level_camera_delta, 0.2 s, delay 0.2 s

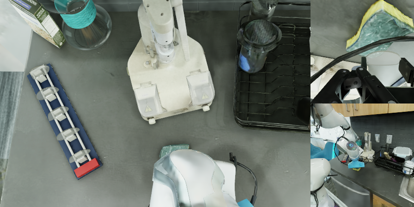R -41 819 115, -36 79 50, -83 -2 -56, 56. Camera 888, -10 95 31, 99 10 0

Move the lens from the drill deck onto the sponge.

R503512507508505503460
